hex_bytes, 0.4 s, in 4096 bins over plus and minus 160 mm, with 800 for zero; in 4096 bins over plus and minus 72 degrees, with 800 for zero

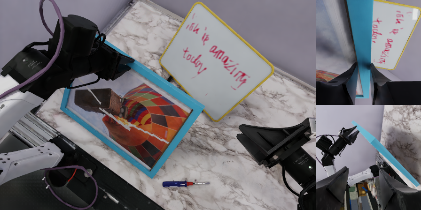R 213 464 93, -52 22 82, 22 97 -13, 55. L -83 504 301, 41 69 59, 42 -72 55, 20. Camera 771, 1 95 32, 100 -1 0

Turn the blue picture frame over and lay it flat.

8696EB88085D79F82F7367EC87C63E73180680CFFF
